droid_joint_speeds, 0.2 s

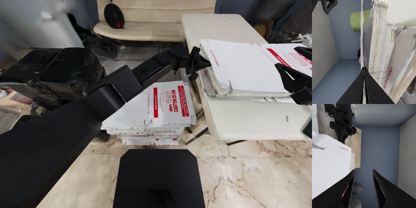R joints -13 104 55 -131 20 -38 16, 446 -320 247, 92 40 -2, 1 3 100, 43. L joints 52 0 -58 64 -51 -11 43, 592 -212 117, -5 -99 -10, -1 10 -100, 1. Torso joints 138. Base. Camera 217 26 408, 50 0 -87, 0 -100 1

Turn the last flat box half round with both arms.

[0.02, -0.51, -0.11, -0.13, 0.37, 0.47, 0.43, 0.56, 0.38, 0.04, 0.14, -0.19, 0.14, -0.10, 0.21, 1.00, 0.000, 0.000, 0.000, 0.00]
